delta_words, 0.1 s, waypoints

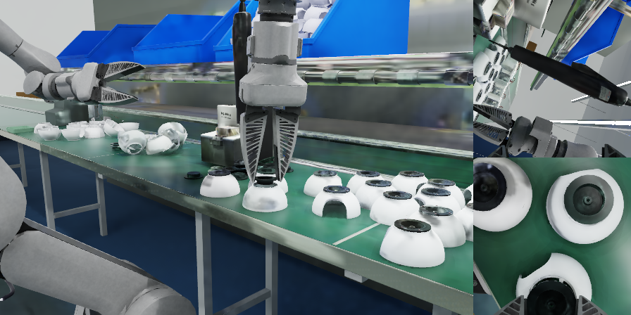R 47 165 682, -6 100 7, 98 4 21, 38. L -241 23 1012, 87 -5 -50, 17 -91 38, 69. Camera 224, 0 20 98, 100 1 0

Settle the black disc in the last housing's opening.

R up 2 away 1 tipaway 3 close 4 L left 1 near 1 tipaway 0 open 1
